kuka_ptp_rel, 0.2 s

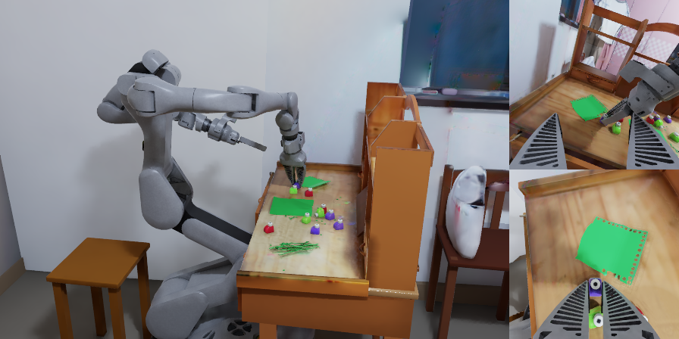R joints 4 -4 -99 -73 89 -59 3, 506 183 27, 13 34 -93, 94 -33 1, 22. L joints 157 2 -14 -168 -36 26 8, 361 253 148, 93 -2 -37, 11 -94 31, 119. Camera 518 -1770 795, -9 94 -34, 100 10 0

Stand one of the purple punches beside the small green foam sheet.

R: PTP_REL {A1 0.56, A2 0.03, A3 -1.06, A4 -0.07, A5 0.85, A6 0.96, A7 -0.07}
R: GRIP(16.4)
L: GRIP(118.6)
